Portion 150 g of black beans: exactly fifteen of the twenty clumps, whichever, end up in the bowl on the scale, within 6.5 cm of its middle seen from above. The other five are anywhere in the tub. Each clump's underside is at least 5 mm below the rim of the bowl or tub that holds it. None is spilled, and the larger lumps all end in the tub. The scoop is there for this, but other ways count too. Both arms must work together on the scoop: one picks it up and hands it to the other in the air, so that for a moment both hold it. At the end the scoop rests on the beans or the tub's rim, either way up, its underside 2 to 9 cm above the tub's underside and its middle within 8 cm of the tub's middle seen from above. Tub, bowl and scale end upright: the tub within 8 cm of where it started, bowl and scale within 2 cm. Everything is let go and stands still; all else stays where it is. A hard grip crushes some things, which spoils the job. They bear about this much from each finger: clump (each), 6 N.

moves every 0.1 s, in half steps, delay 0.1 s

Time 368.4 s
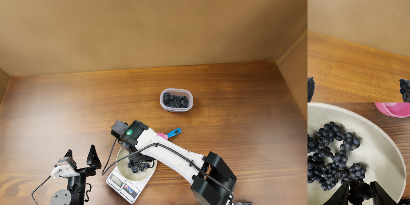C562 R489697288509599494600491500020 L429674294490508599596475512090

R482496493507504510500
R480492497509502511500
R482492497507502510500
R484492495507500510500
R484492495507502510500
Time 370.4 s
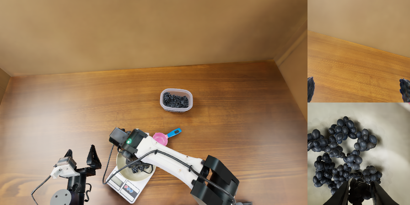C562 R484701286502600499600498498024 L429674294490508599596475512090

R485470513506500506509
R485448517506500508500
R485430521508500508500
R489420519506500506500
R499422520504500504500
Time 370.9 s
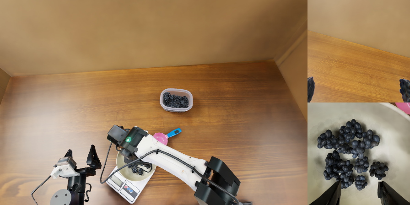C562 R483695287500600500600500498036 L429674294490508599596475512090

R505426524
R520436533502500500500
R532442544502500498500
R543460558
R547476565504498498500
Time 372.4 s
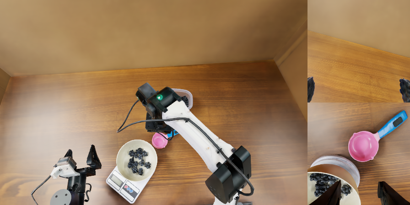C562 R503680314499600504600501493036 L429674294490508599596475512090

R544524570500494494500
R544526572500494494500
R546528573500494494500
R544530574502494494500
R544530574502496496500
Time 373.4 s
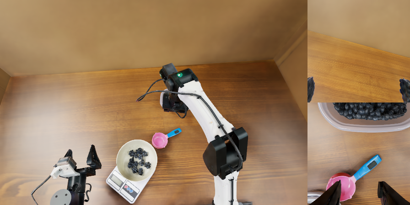C562 R519686338500600507600500492036 L429674294490508599596475512090

R546536571502496496500
R548538569500496496500
R549544557496496494500
R546548544494496494500
R538548530492496494500
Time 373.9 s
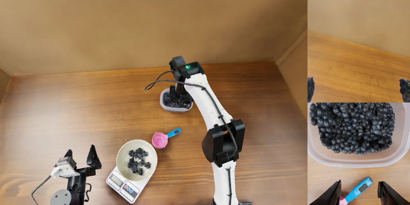C562 R527691350501600509600500491036 L429674294490508599596475512090

R527544525494496496500
R519542525498496496500
R517540523
R517540521
R519546517496498496500
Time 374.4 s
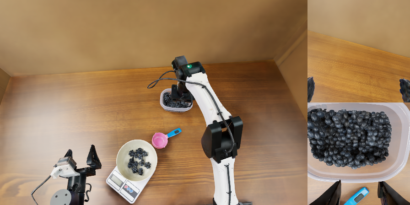C562 R528694353501600509600500492036 L429674294490508599596475512090

R519548517
R519548513496498496500
R522550507492498496500
R522548501490498495500
R522544501490498495500
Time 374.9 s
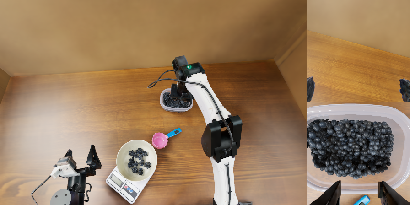C562 R528695356500599513600501492036 L429674294490508599596475512090

R520544499490498495500
R518544499490498495500
R518544497490498495500
R518542497490498495500
R516536497490498495500
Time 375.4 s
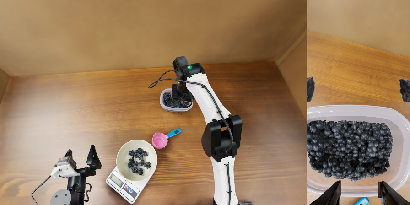C562 R529697356500599512600501492036 L429674294490508599596475512090

R510522499494498498500
R504506500
R500496500
R500494500
R500494500
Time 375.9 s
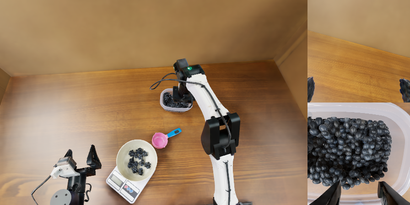C562 R531701356502600508600499493036 L429674294490508599596475512090

R500494500
R500494500
R500496502
R500494502
R500494502
R500496502
R500494504
R500496502
R500496502
R500496502
R500496502
R500496500
R500496502
R502508494496500498495
R507522484494500498495
R507532490
R507542490494502498500
R504538500
R502544498
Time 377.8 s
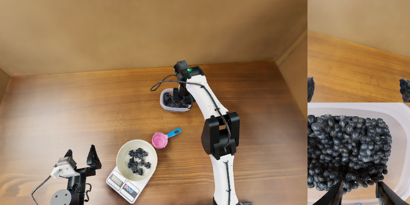C562 R532704356502600508600498493032 L429674294490508599596475512090

R502548496496500500500
R502550494
R503544490494500500500
R501542490494500500500
R501544490492500500500
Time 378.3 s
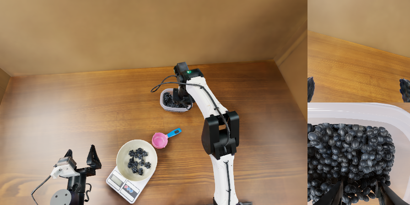C562 R532708357502599510600499493032 L429674294490508599596475512090

R501540490492500500500
R500542492494500500500
R500546494494500500500
R501546490492500500500
R498544492494498500500
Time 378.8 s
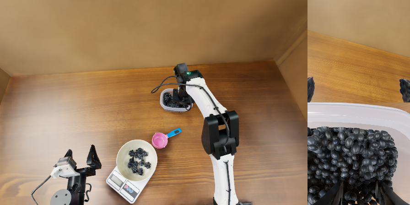C562 R532709358501599512600499493032 L429674294490508599596475512090

R499540490492498500500
R501538486490500497500
R501536486490498497500
R499534486492498500500
R499530486492500500500
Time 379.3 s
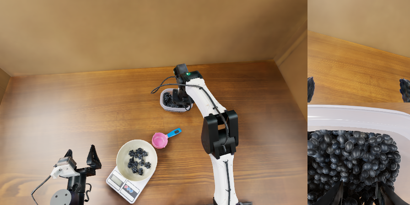C562 R532711359501599512600500493032 L429674294490508599596475512090

R499530486492498500500
R499526488494498500500
R499524488494500500500
R501522488494500500500
R501518488494500500500
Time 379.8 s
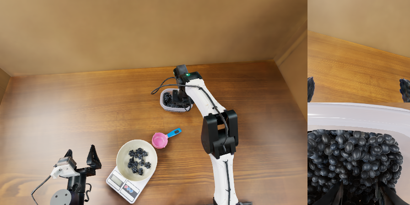C562 R531712359501599512600500493032 L429674294490508599596475512090

R501516488494500498500
R501514490
R500514492
R502514494
R502512494
R502512494
R502510494496500498495
R500508494496500498495
R496508494
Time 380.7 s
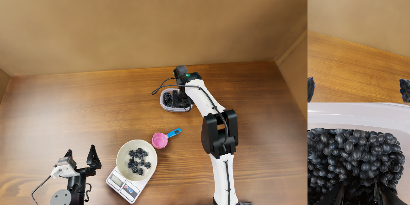C562 R532713358501599511600499493028 L429674294490508599596475512090

R494506496
R496506496
R498506498
R498506498
R498506498
R498506498
R498506498
R498506498
R498504498
R498506498
R498506498
R498500498
R498496496
R494496498
R492496498
R494494506
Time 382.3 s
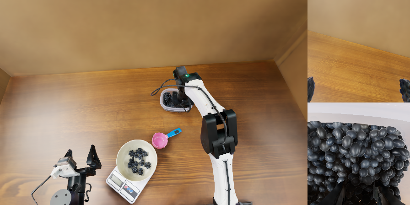C562 R531714357502600509600499493027 L429674294490508599596475512090

R492494506
R492496506
R492498506
R492498506
R492498506
R492498506
R492498506
R492498506
R492498506
R492498506
R492498506
R492498506502502500492
R492498506502502500492
R490498505502502502495
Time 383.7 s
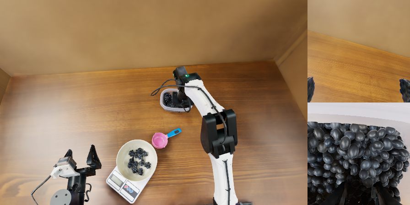C562 R532714357503600509600498493022 L429674294490508599596475512090

R490496505
R488496505
R488494505
R488494505
R488494505
R488494505
R488494505
R488494505
R488494505
R488494505
R488494505
R488486507504500504500
R487478509506500504500
R487466511508502504500
R485454513512500505500
R483440523518500507500
R482426531522500509500
R480406529522500509500
R478388529522500509500
R467378520522502509500
R455376514521502511500
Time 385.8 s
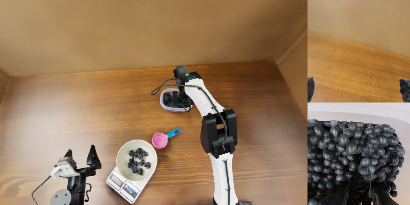C562 R532712357503600508600497493020 L429674294490508599596475512090

R444386505519502513500
R439388509525502515500
R443390515527502517500
R451392515527504517500
R457398516525504517500
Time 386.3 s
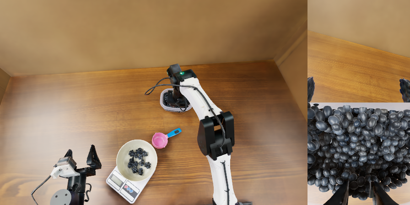C562 R525707354502600507600499494020 L429674294490508599596475512090

R461404518525504517500
R461406520525502517500
R461406520525502517500
R461404518525502515500
R461404520527502515500
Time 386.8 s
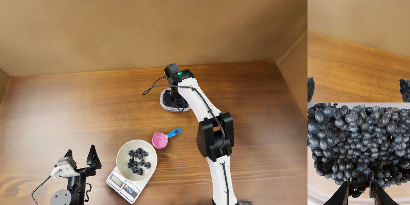C562 R522705354499600509600501493020 L429674294490508599596475512090

R465404520527502515500
R473406519525502515500
R479412515521502513500
R481418513519502513500
R481422513519502511500
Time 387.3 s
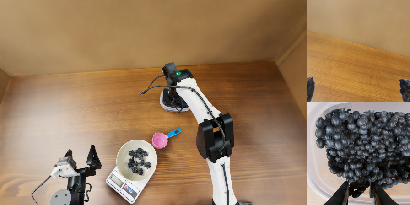C562 R519703355498599513600503492020 L429674294490508599596475512090

R481422513519500511500
R483426513517500511500
R487442509514500509500
R491464510510500507500
R496482508506500502500
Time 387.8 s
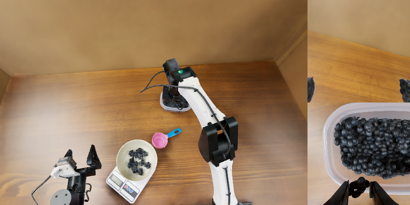C562 R518695356494598519599508492020 L429674294490508599596475512090

R498492506
R498494504
R500496504
hold
hold
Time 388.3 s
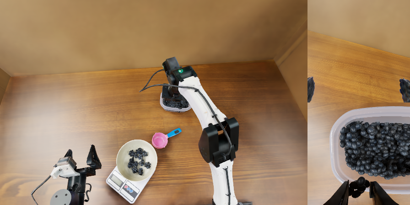C562 R517693357493598521599509492020 L429674294490508599596475512090

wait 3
R489498481498500500500
R476494463496498500500
R467490444494498498500
R466490432492498498500
R472498428490500495500
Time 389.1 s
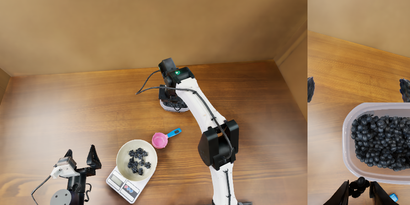C562 R512690353492597522599510494020 L429674294490508599596475512090

R478504427486502493500
R482506427486502491500
R482506429486502491500
R484506427488502491500
R484506427489502489500
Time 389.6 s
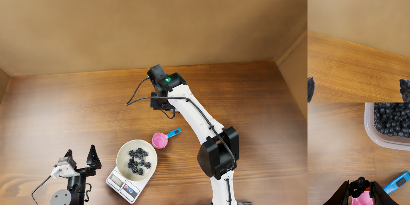C562 R503687341491598518599510496020 L429674294490508599596475512090

R484506427489502489500
R484508429489504489500
R488510429489504489500
R490512429489504487500
R488514429489504487500
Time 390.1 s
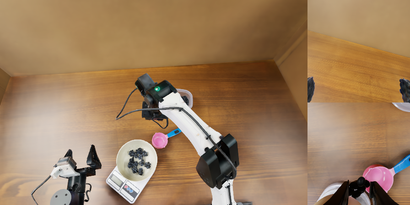C562 R496684328492599513600509498020 L429674294490508599596475512090

R488514431491502487500
R488516431491502487500
R490516431491504487500
R490516431491504487500
R490516431491504487500
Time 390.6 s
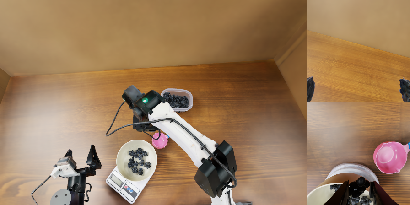C562 R488684315493599508600507499020 L429674294490508599596475512090

R490516431491504487500
R490518429489502485500
R494522428487502485500
R496526428487502485500
R502542432489504483500
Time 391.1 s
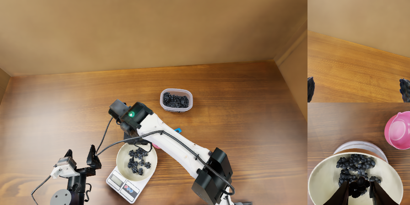C562 R482684302497600503600503501020 L429674294490508599596475512090

R508556432487504483500
R511564446491504485500
R510562462493504490500
R511552473494504492500
R509546480496504494500
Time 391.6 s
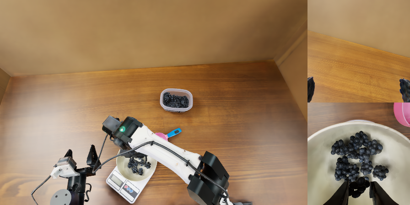C562 R480692292502600499600498500020 L429674294490508599596475512090

R507540484498504496500
R507538486
R509534486498502494500
R509534486
R511536487498500494500
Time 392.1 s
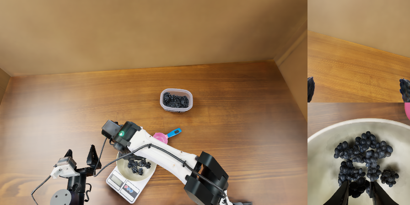C562 R478696291500600500600500499019 L429674294490508599596475512090

R511538487498500494500
R515536487496500494500
R517528489496500492500
R519524489496502492500
R519522489496502492500
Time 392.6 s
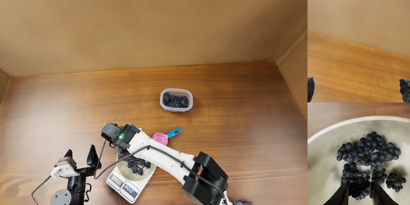C562 R477699291499600501600501499019 L429674294490508599596475512090

R519522489496500492500
R519522489496500492500
R514518493496500494500
R508510496
R504506498
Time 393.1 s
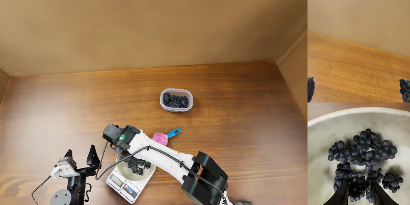C562 R478701289501600499600499499019 L429674294490508599596475512090

R502506500
R502506500
R502504500
R502504500
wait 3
R494498504502500502518
R488494507504500504518
R485474511506500506509
